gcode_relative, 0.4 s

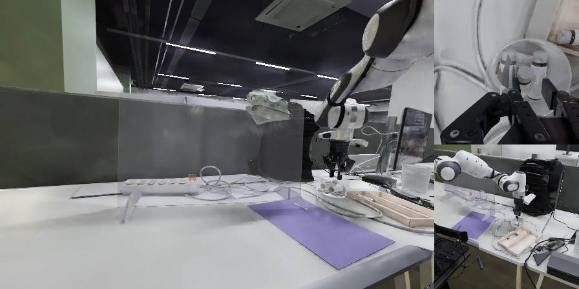R 567 -516 89, 1 -1 -100, -100 6 -1, 34. Camera 50 316 290, 91 -40 -10, -40 -92 5

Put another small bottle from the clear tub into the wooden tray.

G91 G1 X-0.1 Y0.0 Z-0.8 A0.0 B0.0 C0.0 S33.8
